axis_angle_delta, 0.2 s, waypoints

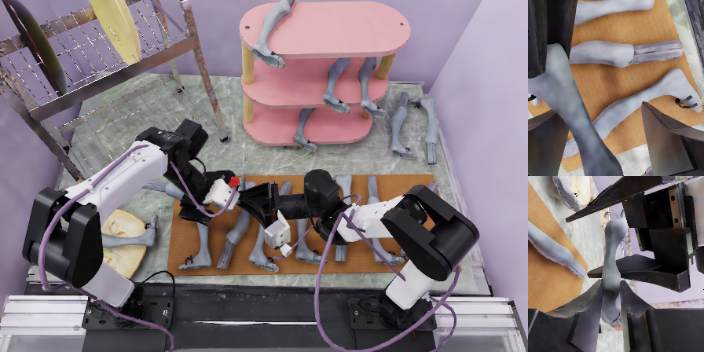R 223 52 157, -6 99 -9, 31 10 95, 18. L 217 115 119, -21 -58 -79, -91 40 -5, 73. Camera -184 19 944, 52 -2 -86, 0 -100 3

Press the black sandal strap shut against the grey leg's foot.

right position: -0.2 0.1 0.0; rotation: -0.12 0.43 0.90 0.9; gripper: 0.0
left position: 1.5 -0.8 0.7; rotation: -0.50 -0.86 -0.06 5.3; gripper: 7.2
